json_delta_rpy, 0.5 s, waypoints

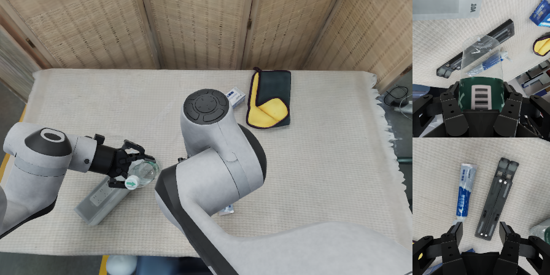R 427 -18 215, 1 1 -100, -26 97 1, 53. L 432 158 159, -8 -80 -60, 82 -40 42, 57. Camera 235 -25 864, 39 1 -92, 0 -100 -1

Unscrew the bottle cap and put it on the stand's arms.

{"right": {"position": {"x": -14.6, "y": 41.9, "z": 79.9}, "rotation": {"roll": -0.5, "pitch": 0.8, "yaw": 7.7}}, "left": {"position": {"x": -22.6, "y": -8.5, "z": -24.3}, "rotation": {"roll": -0.3, "pitch": 16.0, "yaw": 14.8}, "grip": 0.20}}
